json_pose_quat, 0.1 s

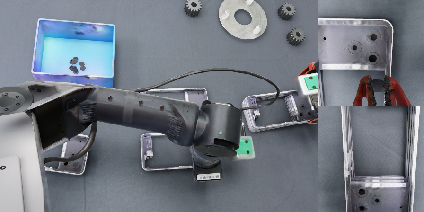R 368 -263 94, -2 19 -98, 100 6 -1, 93. L 264 -10 49, 0 -19 -98, -100 2 0, 9. Camera 163 197 696, 31 -19 -93, -9 -98 17
{"right": {"position": [0.368, -0.263, 0.094], "rotation": [0.073, -0.683, -0.724, -0.064], "gripper": 0.093}, "left": {"position": [0.264, -0.010, 0.049], "rotation": [0.070, 0.695, -0.712, 0.069], "gripper": 0.009}}

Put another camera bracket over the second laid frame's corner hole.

{"right": {"gripper": 0.094}, "left": {"position": [0.265, -0.021, 0.043], "rotation": [0.067, 0.697, -0.710, 0.068], "gripper": 0.000}}
